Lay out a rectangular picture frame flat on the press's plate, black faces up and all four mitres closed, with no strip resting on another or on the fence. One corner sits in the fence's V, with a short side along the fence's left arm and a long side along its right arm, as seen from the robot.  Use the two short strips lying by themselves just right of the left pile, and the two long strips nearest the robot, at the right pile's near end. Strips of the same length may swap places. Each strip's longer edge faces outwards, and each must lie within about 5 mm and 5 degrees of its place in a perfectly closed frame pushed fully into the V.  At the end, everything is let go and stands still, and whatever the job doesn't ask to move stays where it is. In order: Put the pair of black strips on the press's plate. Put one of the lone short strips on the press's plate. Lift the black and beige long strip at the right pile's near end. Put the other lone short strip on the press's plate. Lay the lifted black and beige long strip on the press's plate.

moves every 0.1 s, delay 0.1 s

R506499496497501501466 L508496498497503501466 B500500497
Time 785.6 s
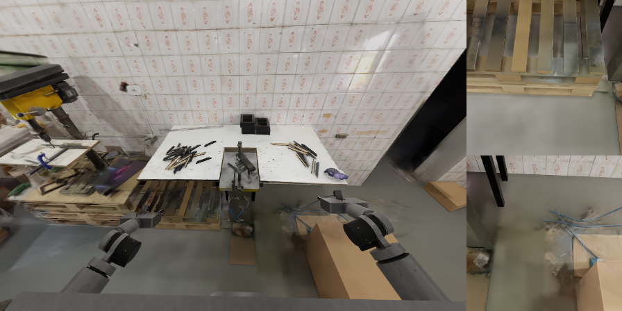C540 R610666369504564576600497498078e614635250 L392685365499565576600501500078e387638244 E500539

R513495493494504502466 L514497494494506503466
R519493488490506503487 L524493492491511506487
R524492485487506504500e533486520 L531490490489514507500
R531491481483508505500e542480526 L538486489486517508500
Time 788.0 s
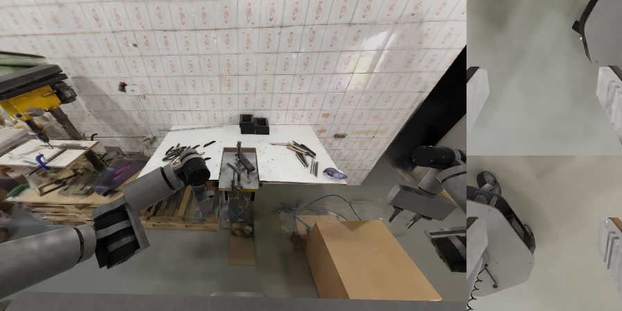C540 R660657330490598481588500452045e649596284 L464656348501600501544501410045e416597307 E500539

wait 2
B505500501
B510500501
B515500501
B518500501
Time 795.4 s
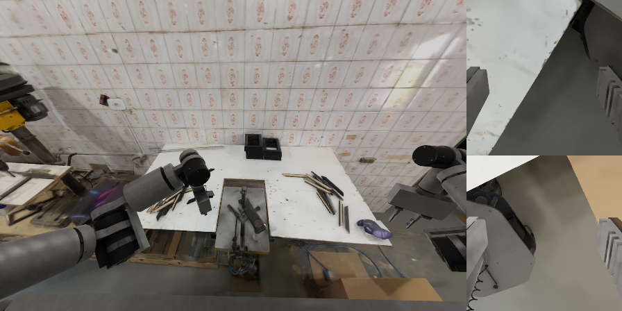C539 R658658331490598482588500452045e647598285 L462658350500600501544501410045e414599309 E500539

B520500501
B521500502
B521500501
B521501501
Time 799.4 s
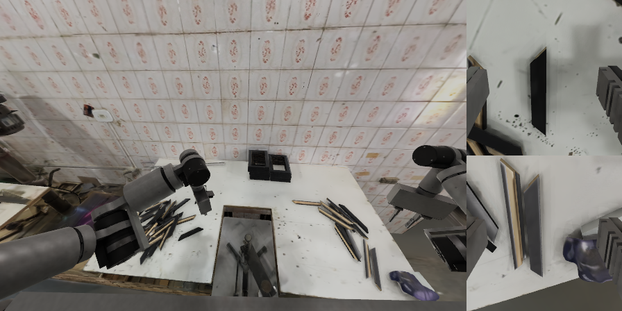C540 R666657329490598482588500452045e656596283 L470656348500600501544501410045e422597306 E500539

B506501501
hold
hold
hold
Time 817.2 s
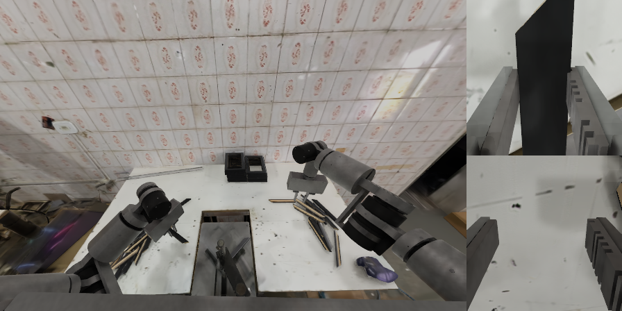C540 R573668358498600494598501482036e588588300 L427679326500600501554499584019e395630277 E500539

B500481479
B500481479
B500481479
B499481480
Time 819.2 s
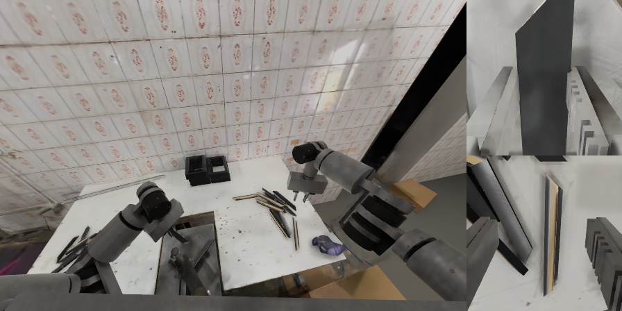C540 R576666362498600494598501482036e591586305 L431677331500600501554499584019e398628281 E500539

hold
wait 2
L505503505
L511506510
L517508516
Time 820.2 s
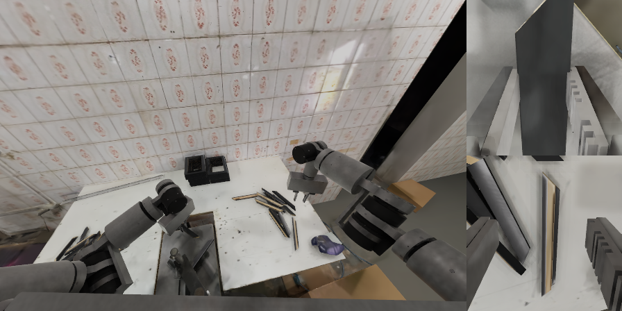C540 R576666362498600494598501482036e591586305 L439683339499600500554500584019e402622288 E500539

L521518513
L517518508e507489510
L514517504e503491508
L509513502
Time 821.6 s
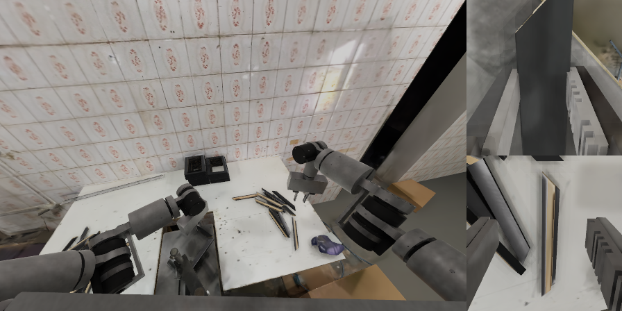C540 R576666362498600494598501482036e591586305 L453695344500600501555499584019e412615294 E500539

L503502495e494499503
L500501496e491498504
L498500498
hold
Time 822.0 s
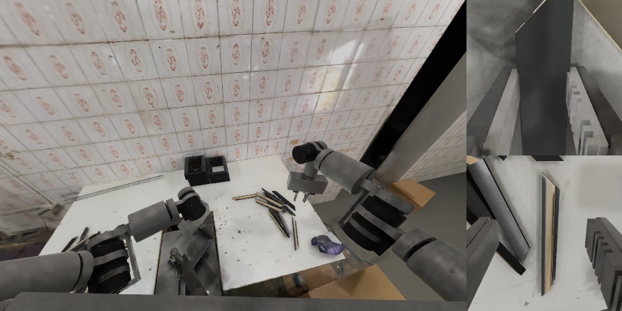C540 R576666362498600494598501482036e591586305 L454697342500600502555499584019e411616294 E500539

hold
hold
R500502499 L500500500500500500521
R500503497 L500500500500500500521
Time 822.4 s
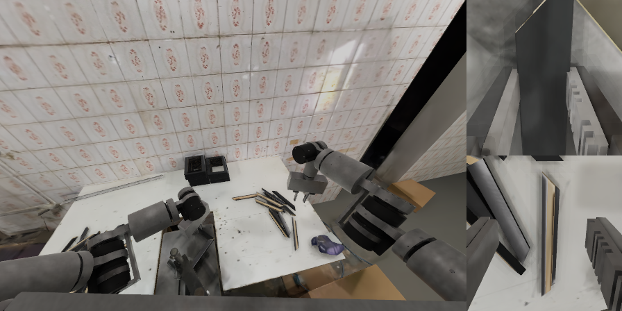C540 R576666363498600494598501482036e592586305 L454696342500600502555499584023e411616294 E500539

R500504496 L500499500500500500510
R501505495
R500506494 L500490500
R501508493 L500481500
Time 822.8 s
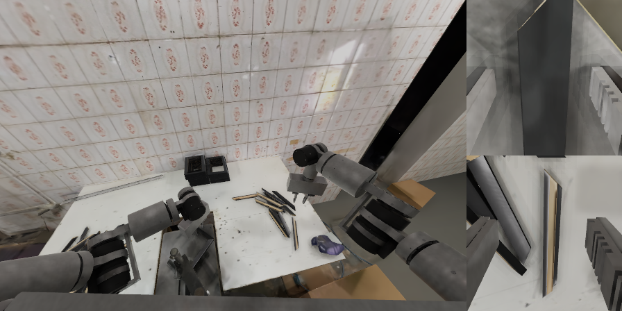C540 R575668361498600495598501482036e595589304 L454696342500600502555499584039e411616294 E500539

R501508493 L497473500500499500500
R500509492 L494469500500497500500
R500510491 L484476502500492499500
R500511490499501500500 L475484502501488498500
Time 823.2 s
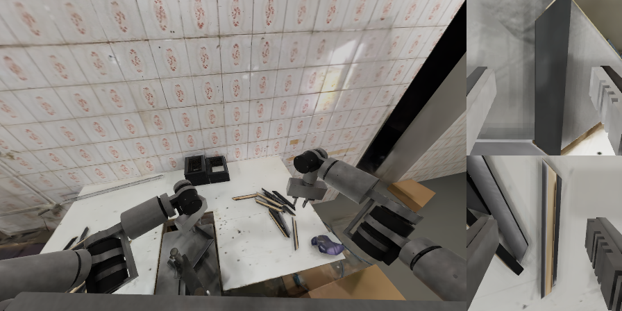C540 R575671358498600495598501482036e599593303 L453686342500600501553499585039e408615295 E500539

R500511490 L465490502501483497500
R500510491 L458494503500480497500e466508491
R501510492 L449494503500476497500e464508488
R500509492 L443492504501473496500
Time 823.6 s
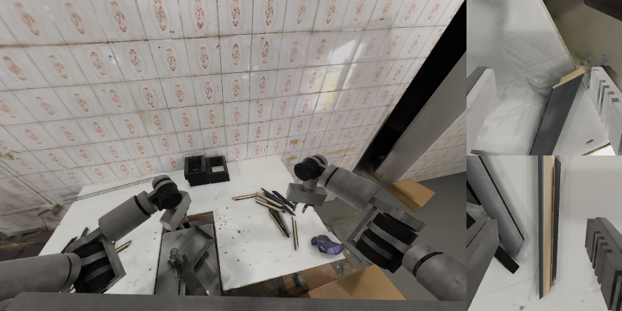C540 R575676354498600494598501481036e602599300 L436680344504600503525496597039e395619292 E500539

R500509492 L441493504501472496500
R500510492 L440493503501471496500
R500511493 L440492503501471496500
R500510494 L440492504501472496500
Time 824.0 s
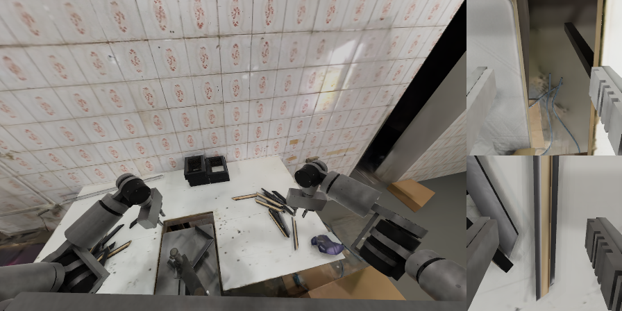C540 R575680351498600494598501481036e604602298 L414677346509599507486494599039e382622286 E500539

R500510494 L442492504501472496500
R500510495499500499500 L443492504501472496500
R500510496e494504497 L449493504500476497500e492499493
R499509497 L456493503500479497500e497498497
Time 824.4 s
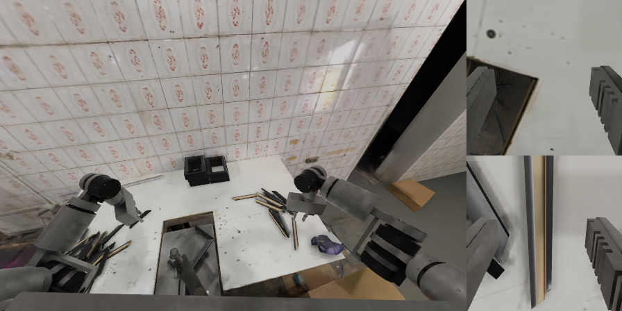C540 R575685348499600493598500481036e604605296 L385674348511599513441496581039e371623280 E500539

R500508498 L465494503501482497500
R500507500 L470496503501485498500
R499507500 L474499502501488498500
R499506499 L476500503501489498500
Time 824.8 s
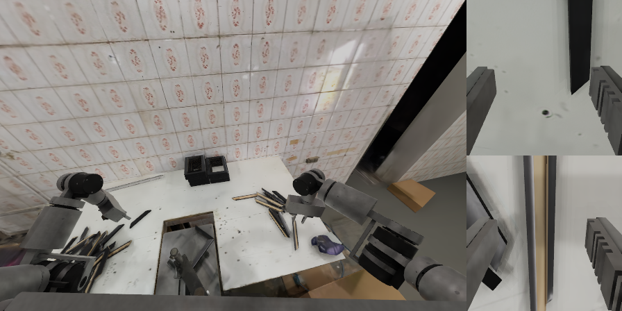C540 R575689348499600493598500480036e602606295 L370672350511598516422498563039e370622279 E500539

R500505499 L484508504500491499500e508501503
R500504500 L491516504500494499500e513503503
R500503500 L498516504
R499503500 L501513503
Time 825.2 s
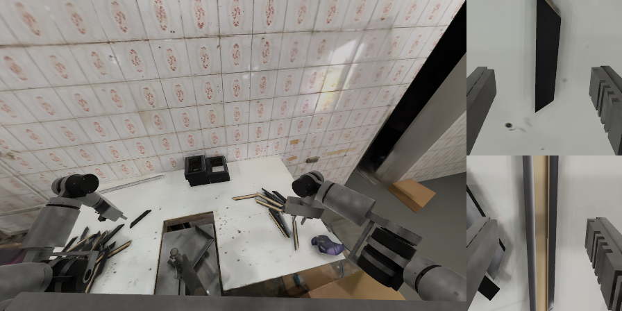C540 R575691347499600493598500480036e601606295 L364677351511598518415500553039e371622279 E500539

L501506501
hold
hold
hold
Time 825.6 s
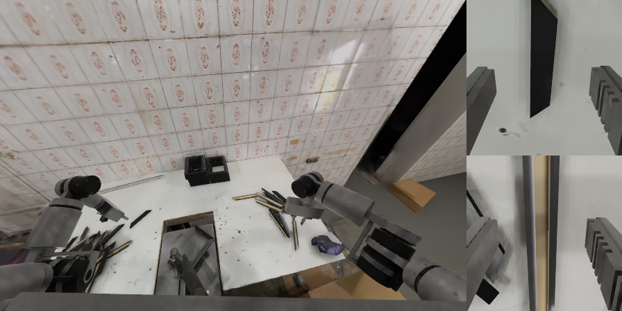C540 R575692347499600493598500480036e600606295 L364679352511598518415500553039e371622279 E500539

R500504500 L502508503500502501500
R500510500 L503517506
R499514499 L505526508500503500500
R498516499 L506532510500504500500
R499514499 L505529508
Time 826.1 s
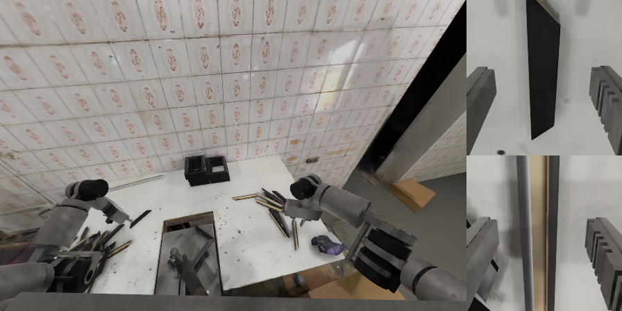C540 R575696348499600493598500481036e598607295 L365686354511598518417499556039e372622279 E500539

R499512499e494501498 L504523506
R499510499e496501498 L503518504
R500507499e497501498 L502513502
R500505500 L501508502e505498503
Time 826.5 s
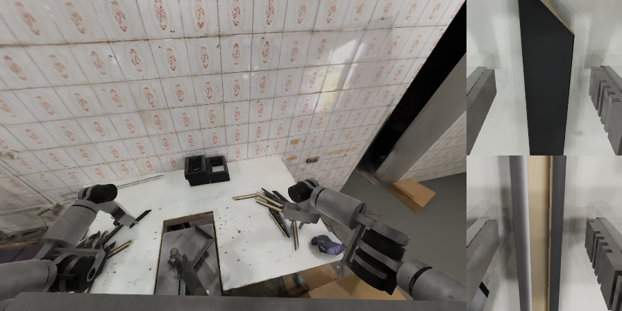C540 R575701347499600493598500481036e594606295 L367698357511598517418500557039e374622282 E500539

Le504497502
hold
hold
hold
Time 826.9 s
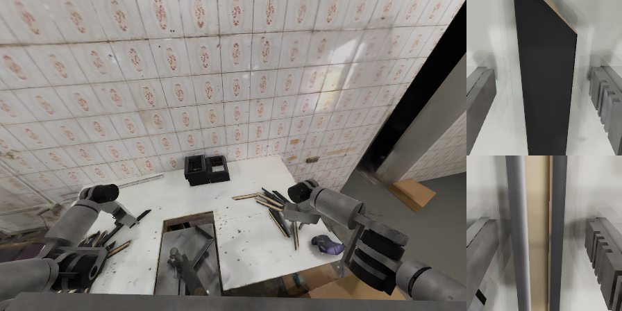C540 R575702347499600493598500481036e593606294 L367698357511598517418499557039e375621282 E500539

R500500500501500501465e507504499 L500500500500501500461
R500500500501500501465e507504499 L500500500500501500461
R502501499500500500484 L500500500500500500482
R500501500500500500485 L500500500500500500482
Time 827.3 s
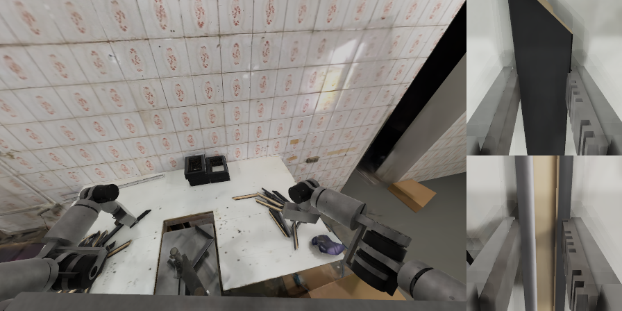C540 R573701347497600494598501481016e595607294 L367698357511598517418499558018e375621282 E500539

R500501500500500500485 L500501500500500500482
hold
hold
hold
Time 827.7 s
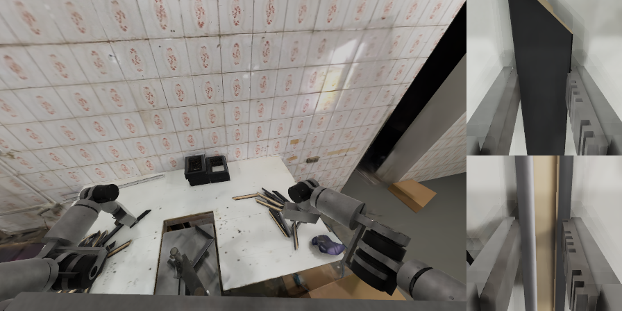C540 R573701347498600494598501481016e595607294 L367698357511598517418499558018e375621282 E500539

hold
R500491499 L500493500
R500481500 L500486500
R500472499499501500490 L500478500
R497465497498501501490 L500472500
R490467491495504503490 L503471498501503500490
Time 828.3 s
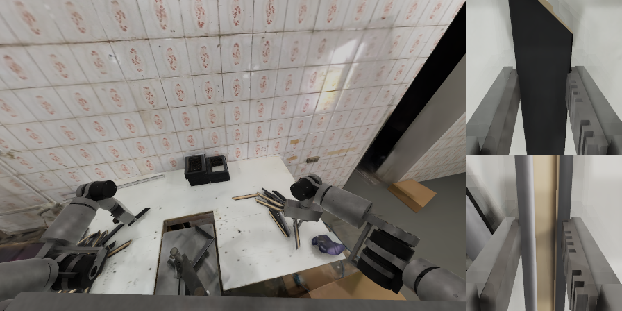C540 R573695346498600492598501480016e600607295 L368693357512598517418500558018e375621282 E500539

R483471486491508505490 L506471497501505500490
R476474480487511507490 L513479494500510500490
R471476476485513508490 L519486491500515501490
R465473472482515509490 L521494490500516501490
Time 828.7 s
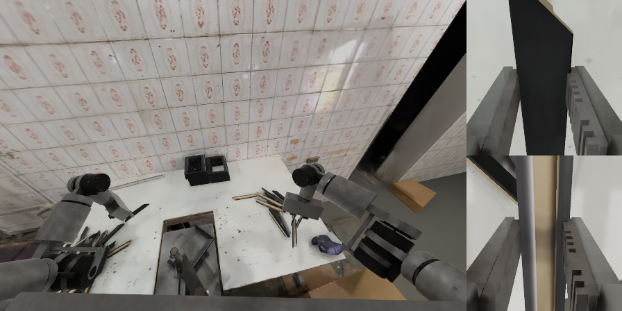C540 R565680339487596476594504466016e600602298 L371680355513598517426498567018e374622282 E500539

R462470469480516510490 L521500490500516500490
R461470468479517511490 L525502488500519500490
R462471469479518511490 L528503487499521501490
R464473474479518511490 L531503486499523501490
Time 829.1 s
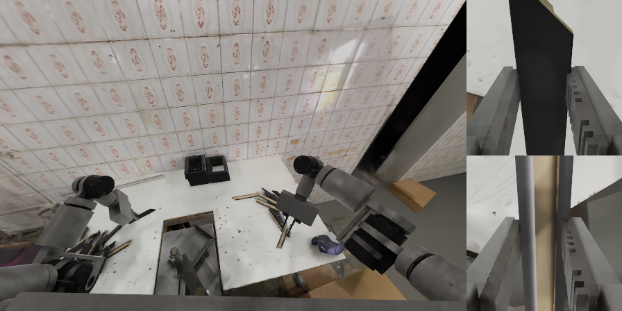C540 R550670327467584457583504444016e596599300 L380679351516598514444498583018e375623280 E500539

R467475479479517512490 L533503484500525501490e509507496
R471478484478518511490 L533504484500525501490e510507497
R473479487478518511490 L534504484499525501490
R476482492479518512490 L534503484499526501490
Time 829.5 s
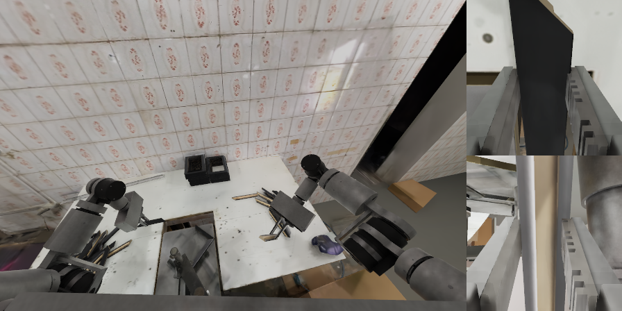C540 R533657317437555446561493421016e598603297 L396680344518598506483497598018e378626279 E500539

R479485496479518511490 L533503484500526501490
R479485497478518511490 L531503485500524501490
R479485498479518511490 L530503486499523501490
R480486497478518511490 L527503487500520500490
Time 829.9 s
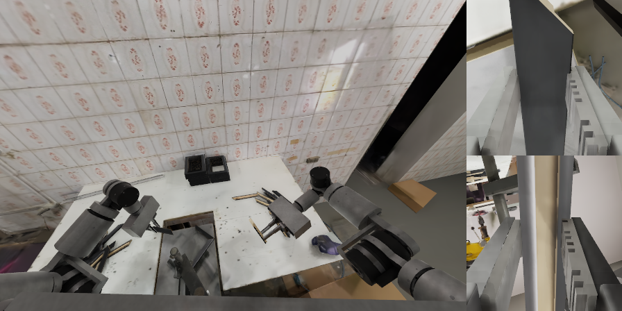C540 R522649315415524453540473412016e600612291 L410681336516599498522498598018e381626279 E500539

R481486498478518511490 L524502489500518500490
R481486498479518511490 L521503490500516501490
R481486498479518511490 L519504490500514501490
R482487498479518510490 L515510488500510500490e499501499
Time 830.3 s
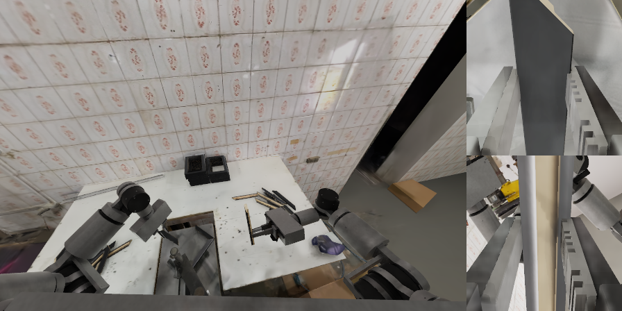C540 R512643315403496476523449417016e602626275 L420682331515599494547498588018e383627280 E500539

R483487497479517510490 L513516487500507500490e498504495
R485489498482515509490 L508519487499504500490
R487490498484514508490 L506519487
R490491499487511507490 L508514487
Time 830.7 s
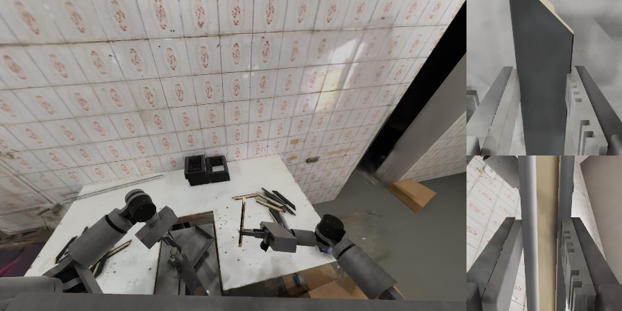C540 R505638314402480501513431429016e599635256 L425688327514599492555499584018e383628278 E500539

R493493499490509505490e500505475 L511509487
R496494500493507504490e505503483 L510506490
R498496500495505503490 L508504492
R500497500498503501490 L504502496
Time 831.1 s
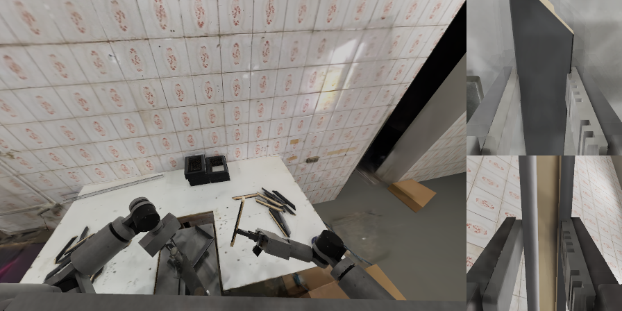C540 R500635314406472520511420441015e596637244 L429693321514599492555499583018e385631274 E500539

R503498500
R503498500
R503499500
R503499500
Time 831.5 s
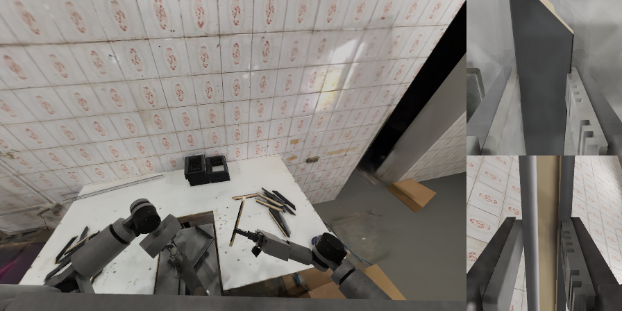C540 R499635314407472522510419442015e595637242 L429693320514599492555500583018e385631273 E500539

R503498500
R502499500
hold
hold
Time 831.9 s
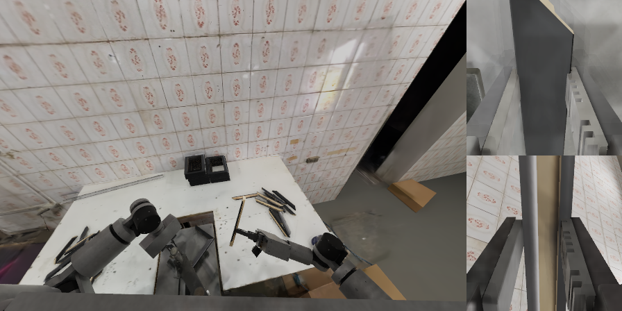C540 R500634314407471522511420441015e596637242 L429693320514599492555500583018e385631273 E500539

hold
L501503493
L502506486
L504506483500500501490
L505505484
L506504488
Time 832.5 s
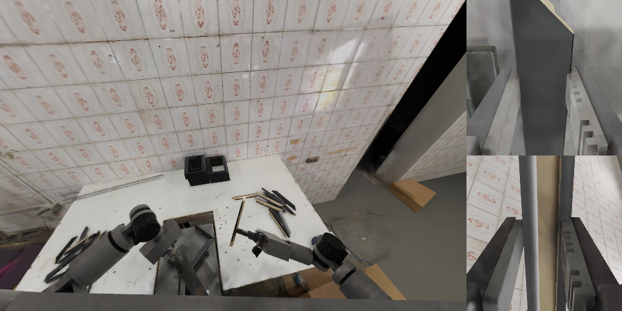C540 R500634314407471522511420441015e596637242 L431695315513599492555499584018e385633269 E500539

L507502491
L506501494
L505500496
L503500497
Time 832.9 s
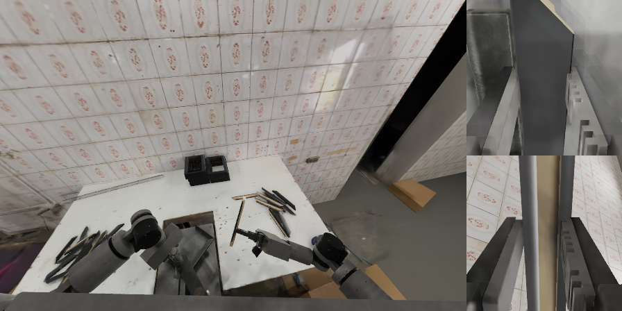C540 R500634314407471522511420441015e596637242 L433695311513599492555499583018e386634266 E500539

hold
hold
hold
hold
L500501500500500500524
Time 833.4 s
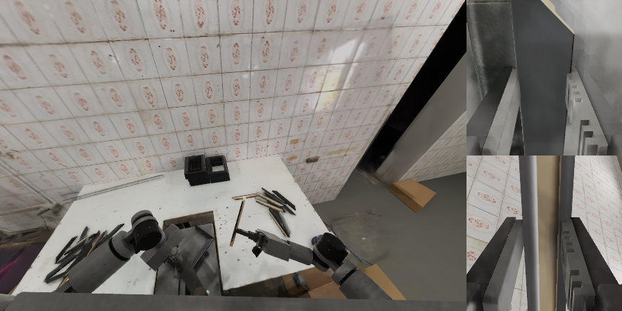C540 R500634314407471522511420441015e596637242 L434695311513599492555500583018e387635266 E500539

L500501500500500500524
L500500500500500500513
hold
hold
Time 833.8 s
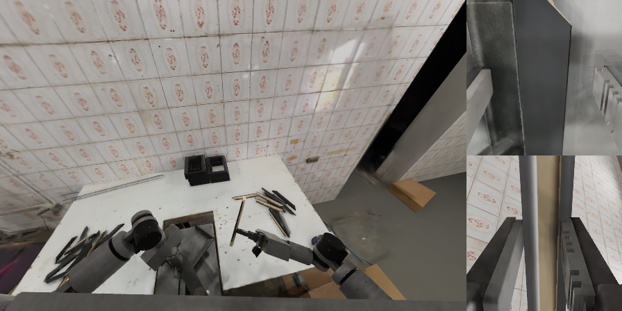C540 R500634314407471522511420441015e596637242 L434695311513599492555499583042e387635266 E500539

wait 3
L499491501
L498482502
L497472504501501500500
L497463506502502499500
L503462514505506495500
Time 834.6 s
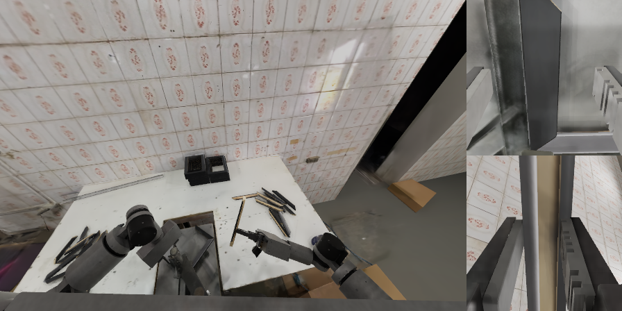C540 R500634314407471522511420441015e596637242 L433686311513599493556499583042e386633269 E500539

L508465522509509492500
L514463529513513489500e481487519
L518461533515516487500e478485520
L519459532516518485500
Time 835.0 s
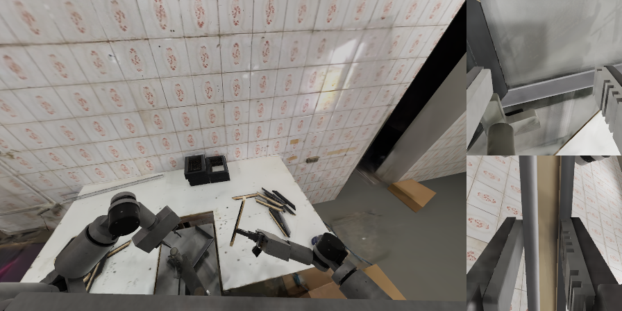C540 R500634314407471522511420441015e596637242 L438669322527596504567478571042e382629276 E500539

L522459529517519484500
L523462522518518484500
L524465516518518484500
L524469509517519484500
